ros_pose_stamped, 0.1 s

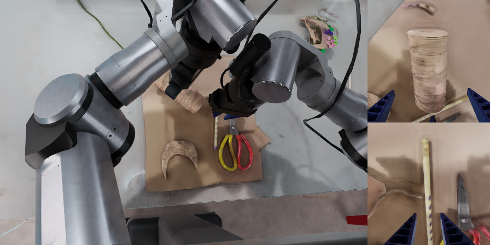R 334 -49 49, 0 4 -100, -14 -99 -4, 32. L 407 64 103, 0 0 -100, 78 -63 0, 97. Camera 154 199 700, 23 -20 -95, -4 -98 20
right_pose: {position: {x: 0.3338, y: -0.0485, z: 0.0487}, orientation: {x: -0.997, y: 0.070, z: -0.001, w: 0.020}}
right_gripper: {position: 0.0322}
left_pose: {position: {x: 0.4073, y: 0.0639, z: 0.1033}, orientation: {x: -0.902, y: -0.432, z: 0.002, w: 0.001}}
left_gripper: {position: 0.0972}

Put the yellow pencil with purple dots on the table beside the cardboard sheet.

right_pose: {position: {x: 0.3345, y: -0.0472, z: 0.0460}, orientation: {x: -0.998, y: 0.066, z: -0.006, w: 0.021}}
right_gripper: {position: 0.0316}
left_pose: {position: {x: 0.4090, y: 0.0655, z: 0.0952}, orientation: {x: -0.904, y: -0.427, z: 0.008, w: -0.004}}
left_gripper: {position: 0.0962}
